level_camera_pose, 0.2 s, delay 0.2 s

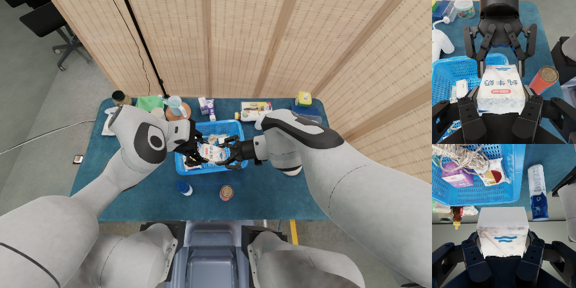R 16 643 217, -89 45 -1, 1 -1 -100, 59. L -36 605 218, 64 77 -1, 1 -1 -100, 60. Camera 871, 1 92 38, 100 -1 0
R504661304411545499501499400059 L491651304564577499501499400060

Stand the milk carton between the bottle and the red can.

R504660305411545499501499400085 L490653305563578500501499400020
